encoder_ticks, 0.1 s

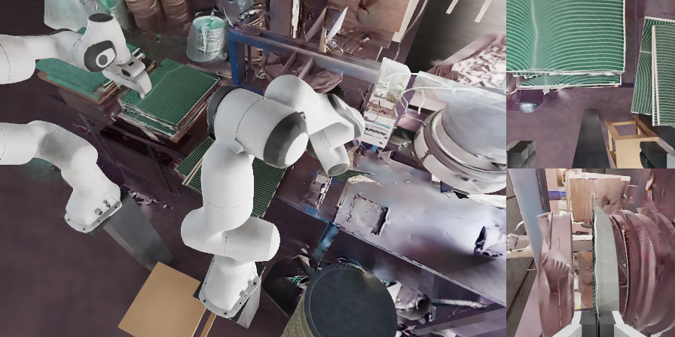R joints 17 9 -31 -138 124 117 -14, 582 -336 295, 82 55 -16, -13 -8 -99, 2. L joints 0 -39 1 -159 1 119 46, 325 313 341, -2 0 -100, -1 -100 0, 78. Camera -232 -501 1121, 49 26 -83, 47 -88 0
2244,2154,1690,476,3457,3375,1892,2,2046,1605,2058,242,2054,3402,2570,78

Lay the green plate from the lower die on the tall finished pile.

2243,2151,1688,474,3452,3373,1891,0,2046,1605,2058,242,2054,3402,2570,78
